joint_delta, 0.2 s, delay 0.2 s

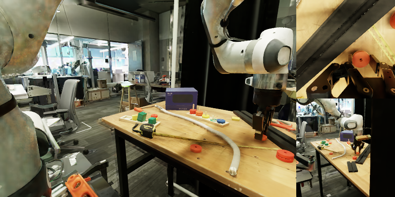R joints -23 39 10 -95 -8 135 -97, 666 -168 25, 1 -1 -100, -100 5 -1, 36. Camera 53 -282 267, 63 75 -21, 76 -64 -2

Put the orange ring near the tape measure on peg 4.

R528439514488514455536486
